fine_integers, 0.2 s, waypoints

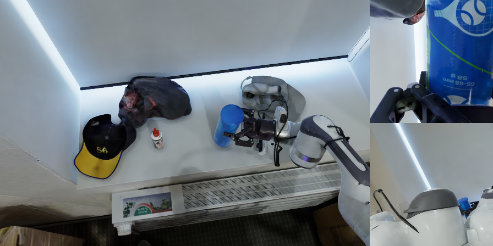R 605 -2 136, 15 99 4, -99 15 1, 76. Camera 178 139 985, 45 0 -89, -1 -100 -1
60493,-226,13619,-10671,12578,11237,7609

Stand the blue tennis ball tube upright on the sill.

60151,-301,13159,-11196,12583,11302,3649
